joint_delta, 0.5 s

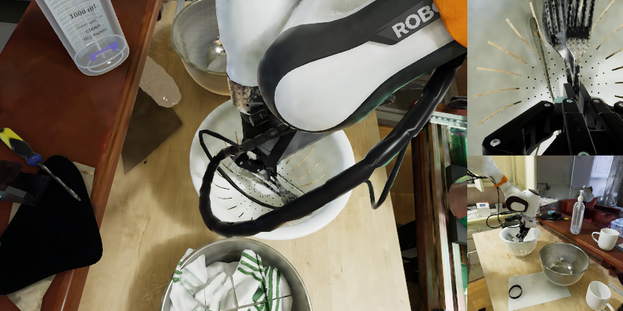R joints 0 7 4 -135 17 130 38, 452 78 90, -21 22 -95, 72 69 0, 10. Camera 465 303 579, 11 -44 -89, -97 -24 0

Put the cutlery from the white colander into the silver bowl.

R493402485572474326530490
